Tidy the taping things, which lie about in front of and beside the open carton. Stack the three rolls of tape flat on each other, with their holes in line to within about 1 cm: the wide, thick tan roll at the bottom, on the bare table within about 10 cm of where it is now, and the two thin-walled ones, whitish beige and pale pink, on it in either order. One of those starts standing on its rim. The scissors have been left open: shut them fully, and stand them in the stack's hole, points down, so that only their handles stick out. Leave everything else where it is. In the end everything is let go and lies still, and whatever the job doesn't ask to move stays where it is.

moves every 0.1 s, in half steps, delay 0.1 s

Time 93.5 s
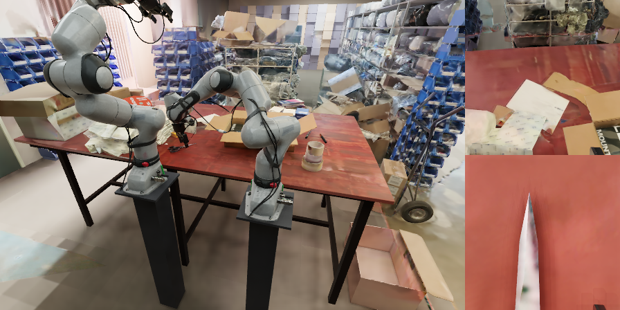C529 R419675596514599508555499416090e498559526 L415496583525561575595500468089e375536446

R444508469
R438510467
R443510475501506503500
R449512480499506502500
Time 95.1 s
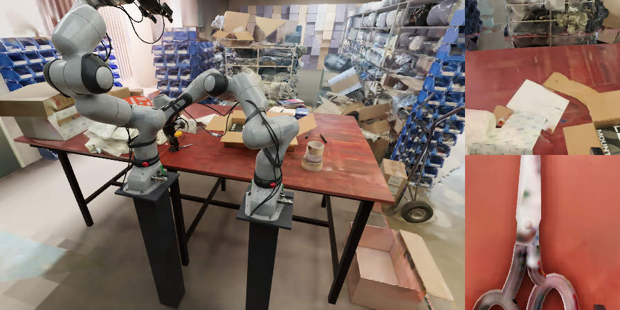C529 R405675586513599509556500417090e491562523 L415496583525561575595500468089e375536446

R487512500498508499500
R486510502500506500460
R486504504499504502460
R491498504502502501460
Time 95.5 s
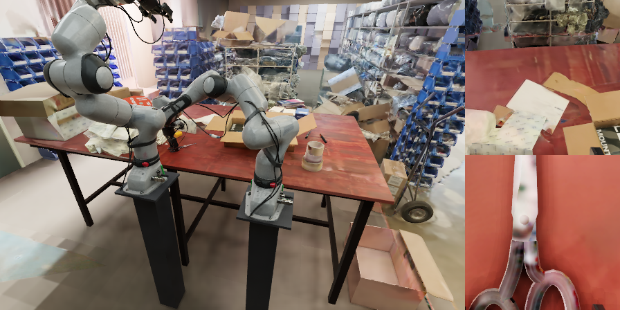C529 R404677586514599508554499416084e490564523 L415496583525561575595500468089e375536446

R495496504502500501460
R501496503502500501460
R502496501500500500460
R502496501
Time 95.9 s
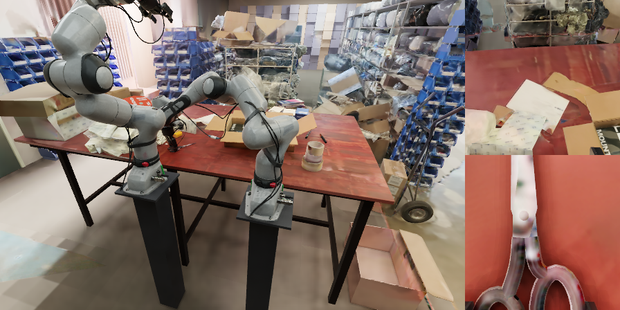C529 R403677586513599508553499415079e490565523 L415496583525561575595500468089e375536446

R502496501
R502496501
hold
R504498502
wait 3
R502470501
R502440501
R503396499
R505362498
R514342496
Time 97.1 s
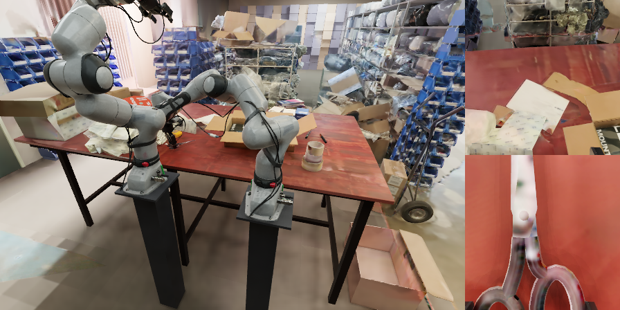C529 R403669587513599508553500415079e491562522 L415496583525561575595500468089e375536446

R522338493499498502490
R547350493499502506490
R572364492497504510490
R607390490497508514490
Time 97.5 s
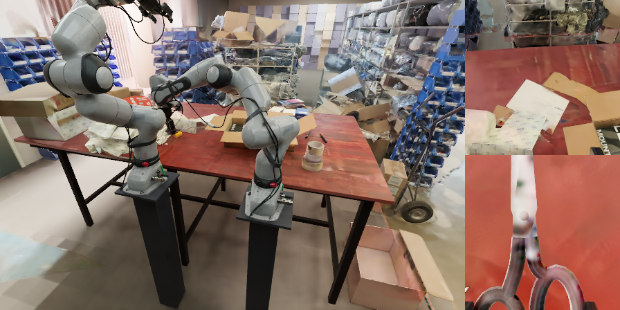C529 R403647588512599509551501414079e494553519 L415496583525561575595500468089e375536446

R632406490496510516490e611362439
R634430489499510515490e606372431
R629450486502510514490
R620462486502510513490
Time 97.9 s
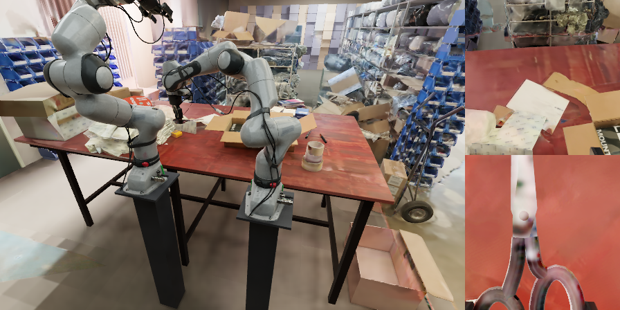C529 R419629590503600505544503410079e509535514 L415496583525561575595500468089e375536446

R585478484502506510490
R583478485502506510490
R580476485502508514490
R589470490502510517490
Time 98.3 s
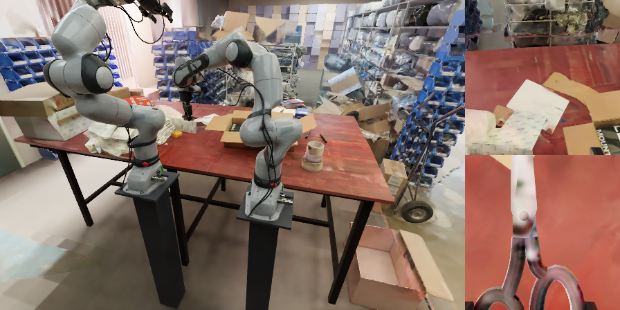C529 R432624589499600505539505408079e518526507 L415496583525561575595500468089e375536446

R578474493502506513490
R585472493503508511490
R587472489505508512490
R594472488504510514490
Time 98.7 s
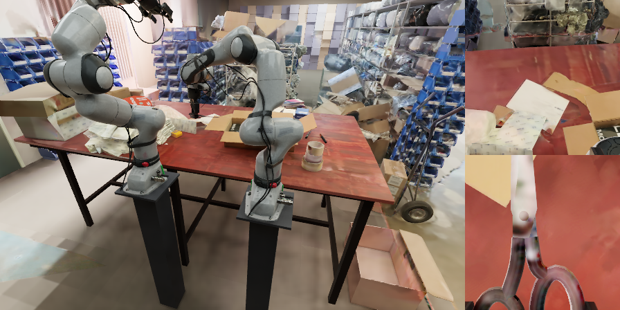C529 R442621589492600504533506406079e524520500 L415496583525561575595500468089e375536446

R580478490505508512490
R586478491506508510490
R589478490505510512490
R599476491506510514490
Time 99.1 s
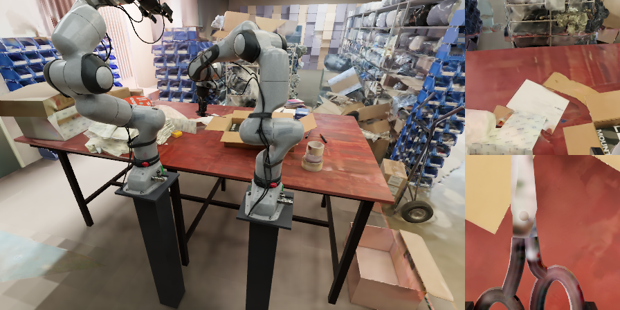C529 R453618588487599503529507404079e527516492 L415496583525561575595500468089e375536446

R584480494508508511490
R592480496509510509490
R594480493508510511490
R602478490507512513490
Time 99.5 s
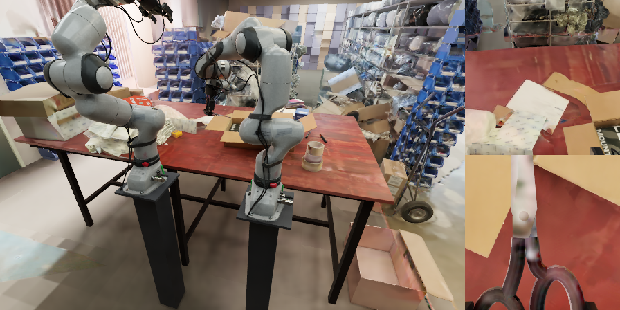C529 R464615587482598503524508403079e529513484 L415496583525561575595500468089e375536446

R587480494509510509490
R591480494509510509490
R593482490508510511490
R603482489507512513490
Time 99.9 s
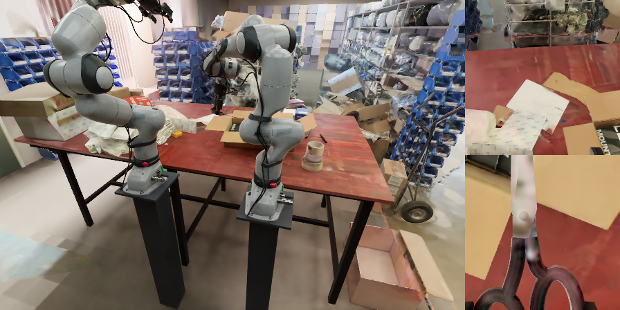C529 R475614586477597504519509402079e530511476 L415496583525561575595500468089e375536446

R588484492506510510490
R590484488506510510490
R590484484506510510490
R601484480505510512490
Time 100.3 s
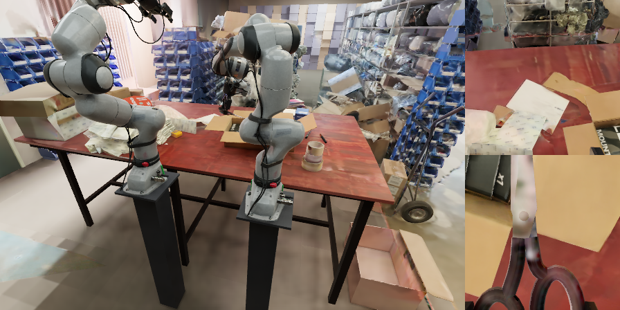C529 R487613585473596506514510402079e531510471 L415496583525561575595500468089e375536446

R584484483504508509490
R587484480503510511490
R587484480505510512490
R597486479504510514490
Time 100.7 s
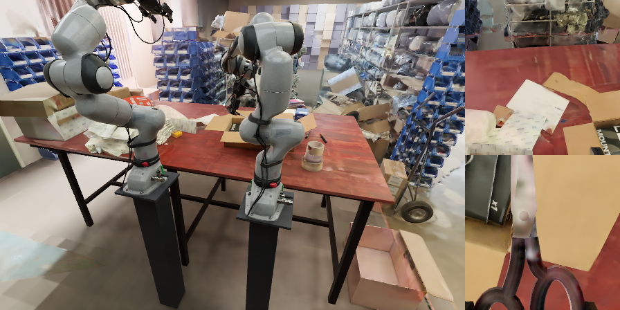C529 R497612584470595506510510401079e532510467 L415496583525561575595500468089e375536446

R580488481506508510490
R582486477505510512490
R585486477505510512490
R593486474506512514490
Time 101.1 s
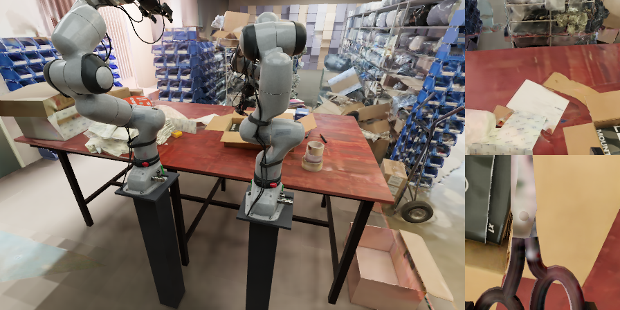C529 R510611582466594507505510401079e534510463 L415496583525561575595500468089e375536446

R576486479508510511490
R578486476507510513490
R579484474505510512490
R590484470506510514490
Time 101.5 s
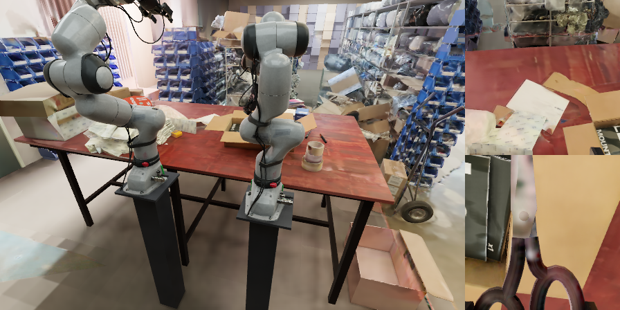C529 R522611579462592509500509400079e535510461 L415496583525561575595500468089e375536446

R573484477507508513490
R575484474507510513490
R576484472507510513490
R585482468507512513490
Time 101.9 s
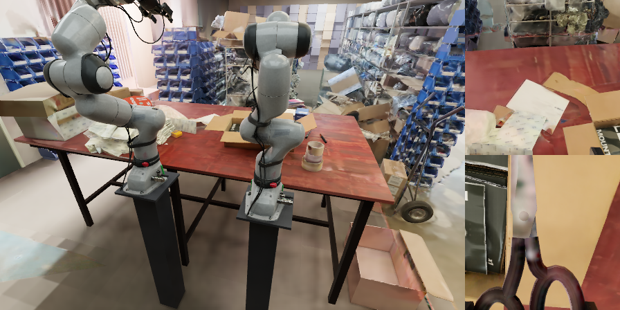C529 R534610576458590510496509400079e536510459 L415496583525561575595500468089e375536446

R569484473508510511490
R571484472507510513490
R573482468507510513490
R584482465507512513490
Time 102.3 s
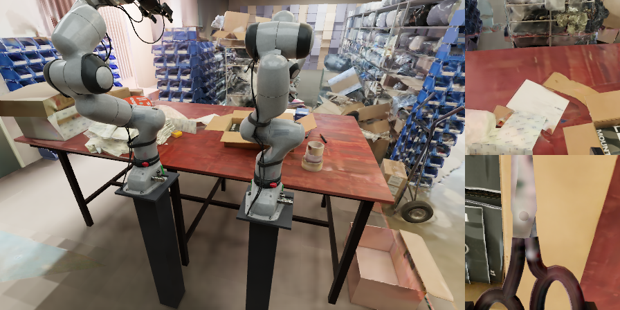C529 R545609573455588511491508401079e537510458 L415496583525561575595500468089e375536446

R567482472508510511490
R569480471508510511490
R573478468508510511490
R584476465507510513490
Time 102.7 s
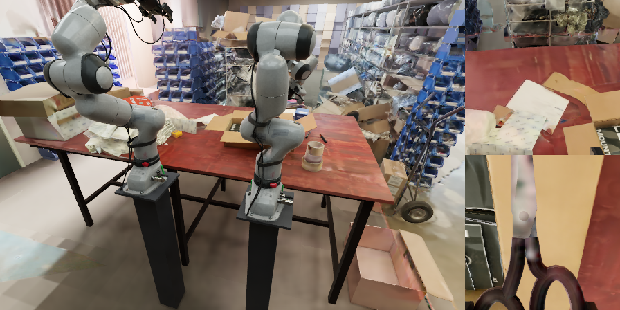C529 R554608569451586514486508401079e538510457 L415496583525561575595500468089e375536446

R569478471506508510490
R574478471506510510490
R578480468504510509490
R588482462504510509490
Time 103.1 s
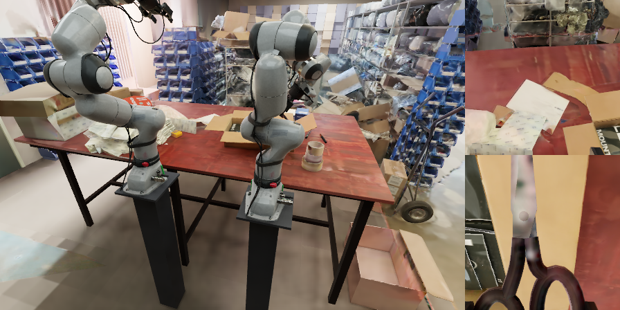C529 R565606563447583517480507402079e540510456 L415496583525561575595500468089e375536446

R574486471503506506490
R578490467503506508490
R582492464501506507490
R595492457500508509490
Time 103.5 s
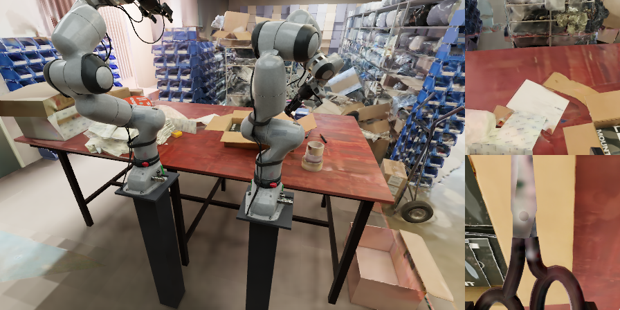C529 R574603558443580521475508403079e541510455 L415496583525561575595500468089e375536446

R581496466500506504490
R583494462499506506490
R585494459499506506490
R593490452499508506490
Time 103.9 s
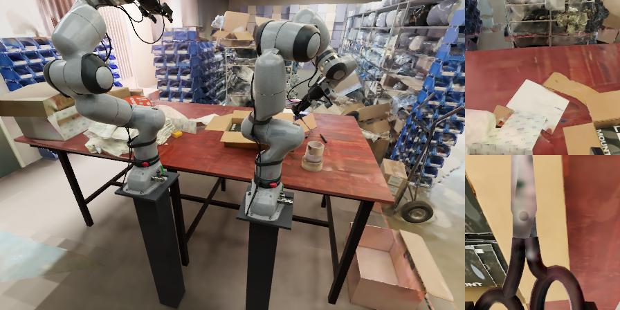C529 R584601553440577523470506405079e544510457 L415496583525561575595500468089e375536446

R579494460500506504490
R582494460500506504490
R584494456499506506490
R594492450498508508490
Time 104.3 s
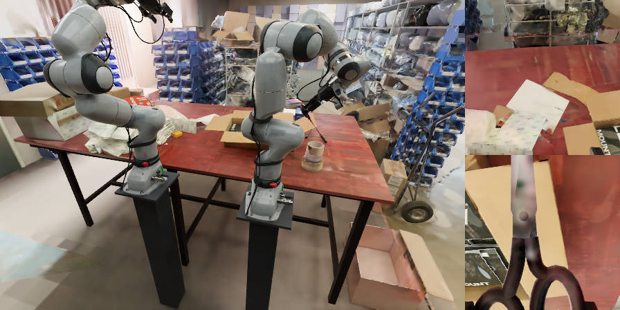C529 R594599547438574526466504406079e547510460 L415496583525561575595500468089e375536446

R580496459499506506490
R580496459500506504490
R576496463500506504490
R573494464500506504490
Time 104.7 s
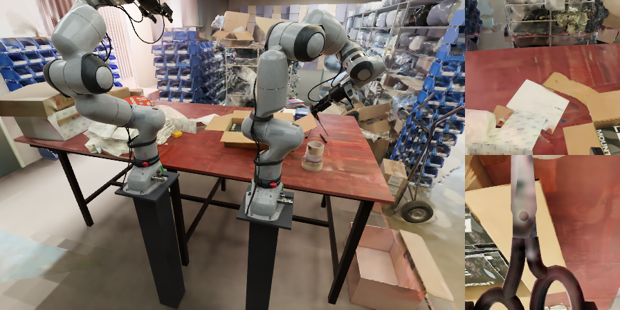C529 R603597541436572528462502408079e551511464 L415496583525561575595500468089e375536446

R570494466502506505490
R561496473502504505490
R554498479503504504490
R546498486503504504490
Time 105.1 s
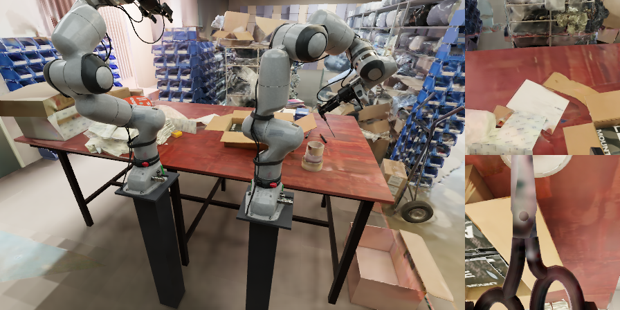C529 R611596536435570528460500408079e555511467 L415496583525561575595500468089e375536446

R540498489504504502490
R536496492505504503490
R534496491505504503490
R534496491505506503490
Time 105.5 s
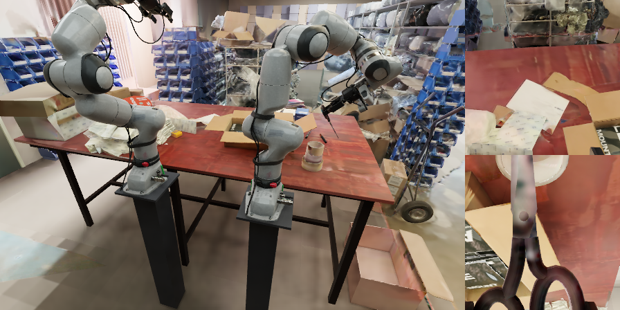C529 R614595534434569528459498409079e557512470 L415496583525561575595500468089e375536446

R536496492505506503490
R530496495506506501490
R526498498506504501490
R520498501507504499490
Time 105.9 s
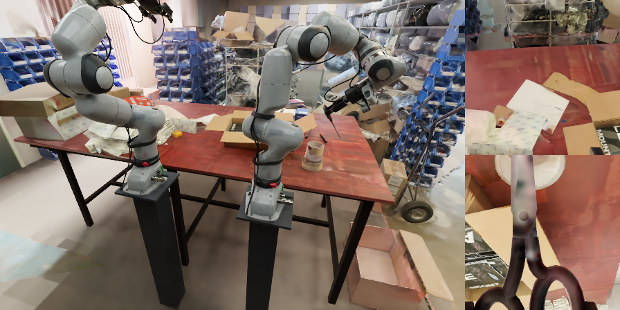C529 R617595532433569528458497409079e559512471 L415496583525561575595500468089e375536446

R518498500507502499490
R517498502507504499490
R517498502507504499490
R516500499506504501490
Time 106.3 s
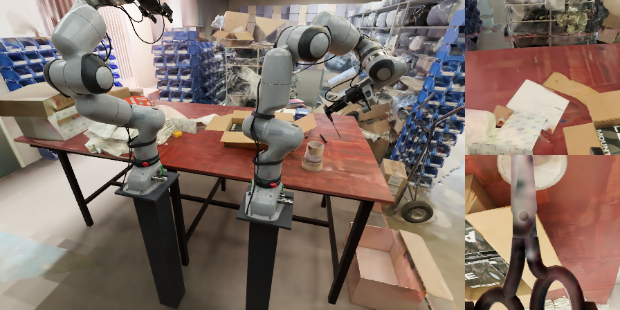C529 R617595533433569529458498409079e559513471 L415496583525561575595500468089e375536446

R512502499
R506502501
hold
hold
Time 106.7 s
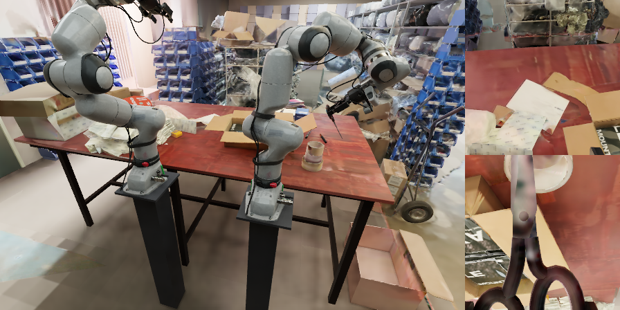C529 R619595532434568532456500410079e560513471 L415496583525561575595500468089e375536446

hold
hold
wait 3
R489498503503500508490
R482496509505500516490
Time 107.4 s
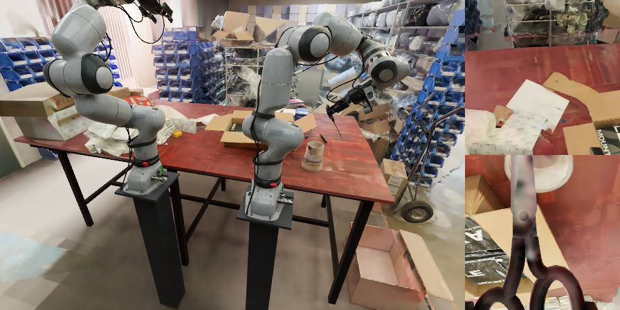C529 R619595533433567532457500410079e560513472 L415496583525561575595500468089e375536446

R473496513509500530490
R470500514514502539490
R473502513514502546490
R474506511514502546490
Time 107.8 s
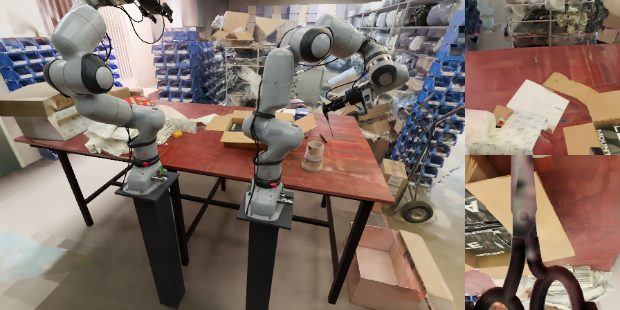C529 R613592536424554536457499410079e563514475 L415496583525561575595500468089e375536446

R476506512513502548490
R473506513514502546490
R482536509511502535490
R491566504506502523490
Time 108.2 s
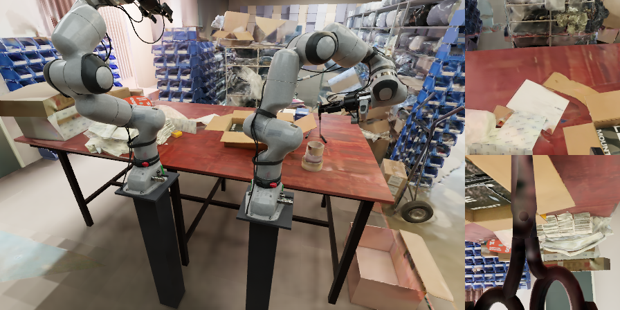C529 R608593538414531540457495410079e570518482 L415496583525561575595500468089e375536446

R495576502503500515490
R496584500502500510490
R499588497501500507490
R502586496
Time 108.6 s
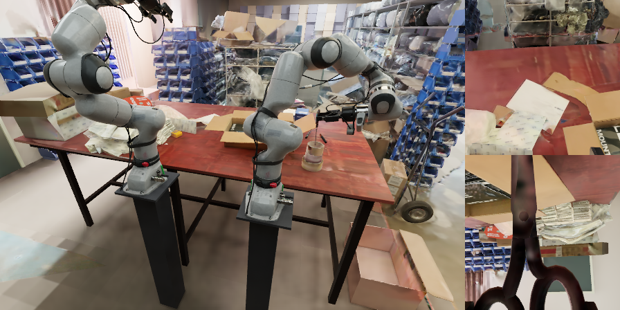C529 R608604538411523540458494410079e577524488 L415496583525561575595500468089e375536446

R505592496
R506596497
R506582497
R505576498
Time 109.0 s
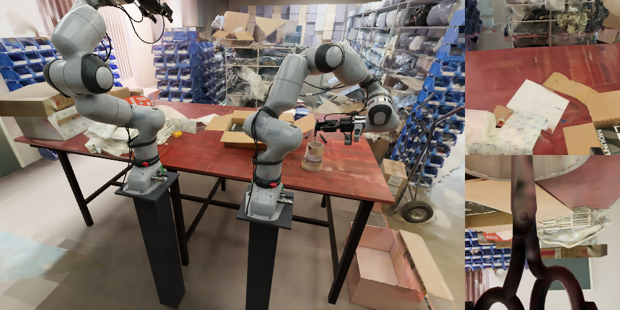C529 R608617538411522540458494410079e583529492 L415496583525561575595500468089e375536446

R507572499
R510566498
R508560497
R508556497
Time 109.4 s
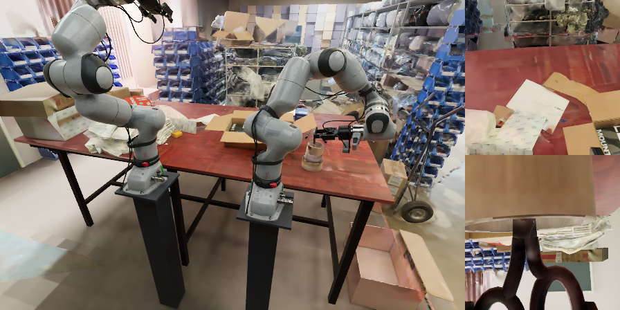C529 R608627538411521540458493410079e587534496 L415496583525561575595500468089e375536446

R508554497
R505544498
R505536498
R503522499
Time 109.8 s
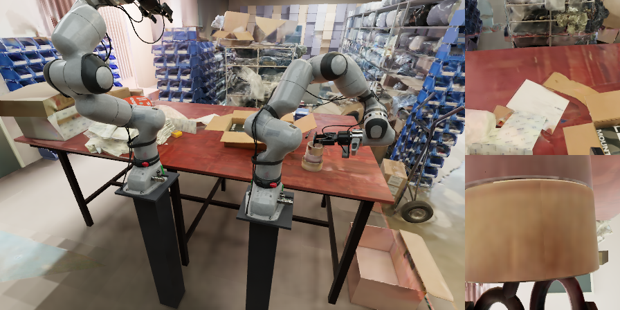C529 R609634537411521540458493410079e590537498 L415496583525561575595500468089e375536446

R503514499
R503508499
R503506499
R501506498499504497514
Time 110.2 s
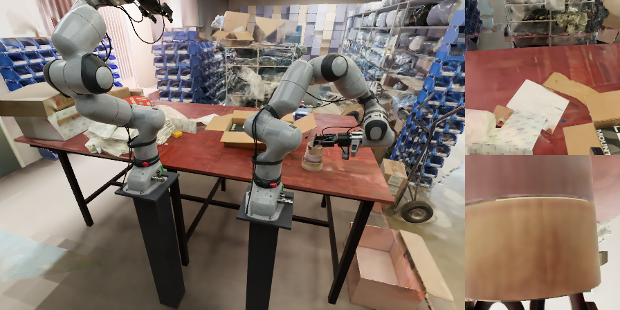C529 R609635537411521540458493410079e590539498 L415496583525561575595500468089e375536446

R501506498499504497511
R499504497500502500511
R496502498500502500507
R496502500
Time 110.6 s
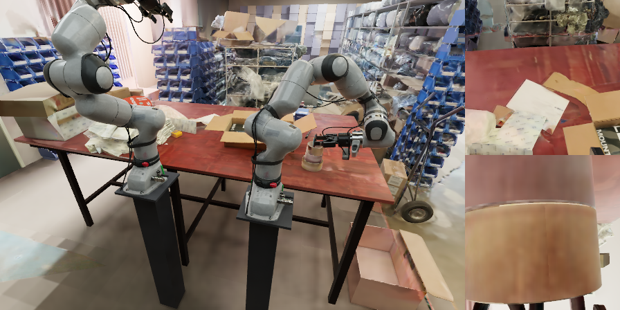C529 R610636537411522541457494410090e591539498 L415496583525561575595500468089e375536446

R496502500
R494500499
R494498499
R496498500
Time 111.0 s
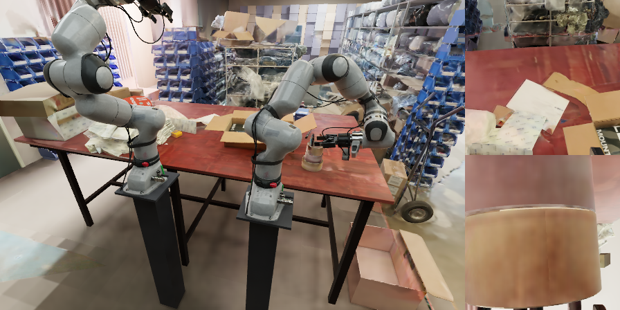C529 R610636537411522541457494410089e591539497 L415496583525561575595500468089e375536446

R497496501
R497496501
R522490489
R545486479
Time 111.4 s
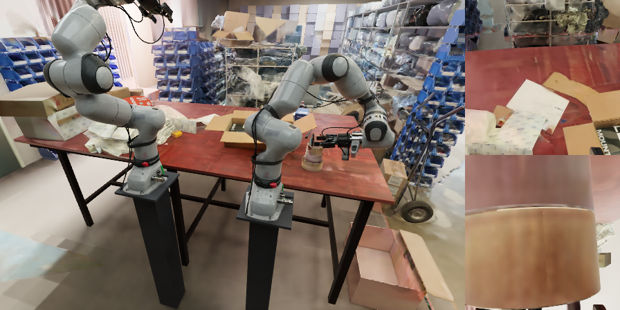C529 R610636537411522541457494410089e591538497 L415496583525561575595500468089e375536446

R570474466
R586464457
R588462453496496503500
R584444452495494504500
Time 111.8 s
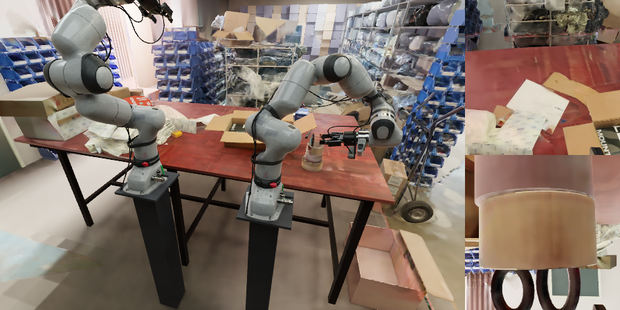C529 R618631535413523545454497412089e593538494 L415496583525561575595500468089e375536446

R580428451493490505500
R563430458490488506500
R551438463490488506500
R533466472491488504500
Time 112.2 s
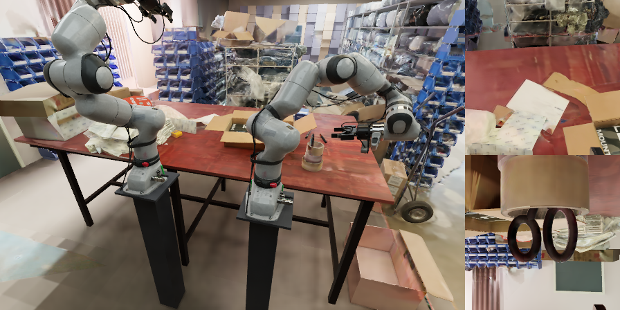C529 R629619530414522546452498412089e595539489 L415496583525561575595500468089e375536446

R516490479491490504500
R505506482491490504500
R500512482490490506500
R500512482490490506500
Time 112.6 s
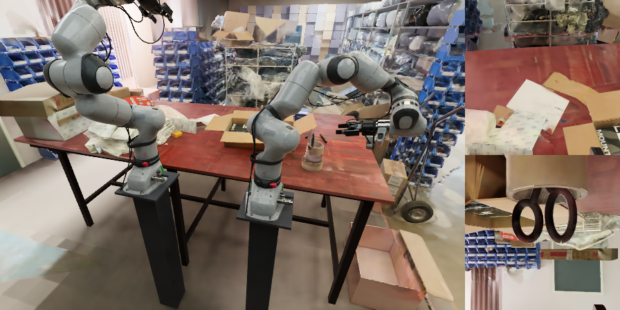C529 R631615529414523546453498412089e596539488 L415496583525561575595500468089e375536446

R501510485490490506500
R504510488493492505500
R506508492496494503500
R505504494
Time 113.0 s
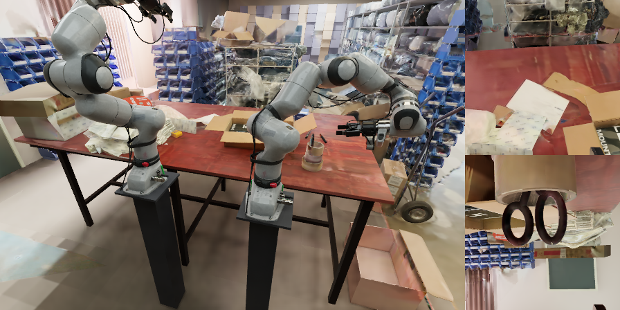C529 R631616528412522543455495411089e597540489 L415496583525561575595500468089e375536446

R505500496
R502496496
R501494498
R499496497
